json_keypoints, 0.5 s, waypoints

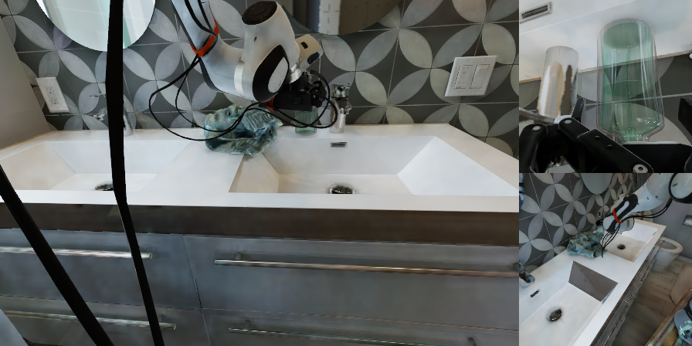R 782 -95 100, 75 -8 -66, 11 99 0, 88. Camera 13 -276 270, 81 36 -45, 38 -92 -5
{"arm": {"points": [691.9, -85.1, 178.7, 775.8, -148.5, 99.6, 787.5, -41.1, 99.7]}}

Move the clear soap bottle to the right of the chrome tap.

{"arm": {"points": [729.4, -86.5, 154.6, 815.5, -149.6, 77.7, 826.5, -42.1, 77.6]}}
